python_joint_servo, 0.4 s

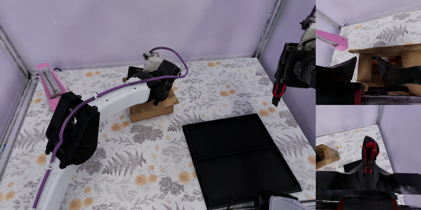R joints -15 61 72 -42 0 -1, 302 -385 312, 84 -21 -50, -24 -97 1, 35. L joints -44 134 113 -34 -59 -21, 477 40 126, 81 40 -42, 21 -87 -44, 70. Camera -105 -3 718, 63 -5 -77, -9 -100 -1
right.servo_j([-0.258, 1.062, 1.264, -0.734, -0.005, -0.017])
right.gripper.move(0.035)
left.servo_j([-0.777, 2.347, 1.979, -0.590, -1.026, -0.372])
left.gripper.move(0.070)

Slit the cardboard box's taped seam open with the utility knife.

right.gripper.move(0.000)
left.servo_j([-0.747, 2.232, 1.822, -0.511, -1.001, -0.311])
